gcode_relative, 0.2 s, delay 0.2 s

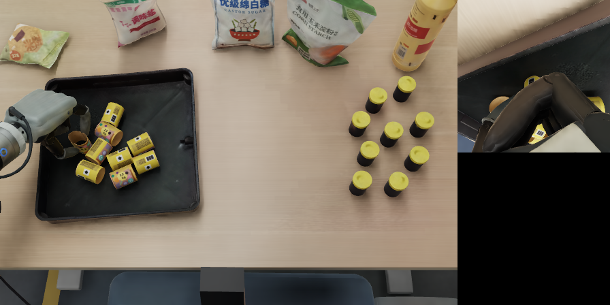R 371 -346 248, 36 72 -60, 84 3 54, 105, tips -26 64 141, -33 159 141, -32 75 86, -48 77 74, -62 75 62. L 383 282 30, -14 -40 -91, 94 -34 0, 27, tips 2 94 119, 20 121 143, 21 76 82, 37 80 72, 54 79 61. Camera 6 -17 867, 39 3 -92, 2 -100 -3

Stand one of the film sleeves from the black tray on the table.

T1 G91 G1 X-1.7 Y4.2 Z-4.9 A0.0 B0.4 C0.4 S65.0
T1 M100 (thumb) 1.4 11.7 -4.5
T1 M100 (index) -1.4 -12.3 3.0
T2 G91 G1 X-1.6 Y0.1 Z9.5 A0.0 B0.0 C0.0 S25.4
